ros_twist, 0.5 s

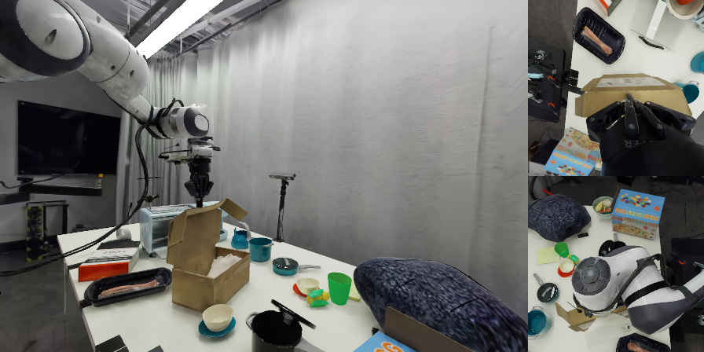R 575 278 301, -2 -3 -100, 94 33 -3, 0. Camera 182 -407 444, 72 69 -4, 69 -72 4

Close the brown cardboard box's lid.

twist: {linear: {x: 0.044, y: -0.124, z: -0.060}, angular: {x: 0.00, y: 0.00, z: 0.00}}
gripper: {position: 0.000}
